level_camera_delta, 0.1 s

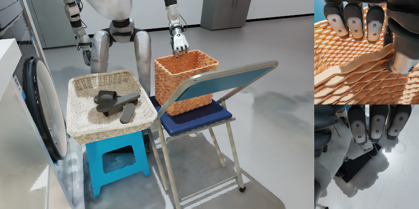R -355 448 1113, 77 51 38, 36 -85 39, 90, tips -35 -58 129, -40 -171 116, -7 -90 78, 6 -95 73, 20 -99 74. L 97 340 923, -15 99 4, 32 9 -94, 8, tips -1 85 134, -2 107 134, 3 91 84, 15 95 78, 26 99 74. Camera 615, 0 56 83, 100 0 0

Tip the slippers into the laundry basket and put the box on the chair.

R500500500 L519496498495499492492t500500500i500500500
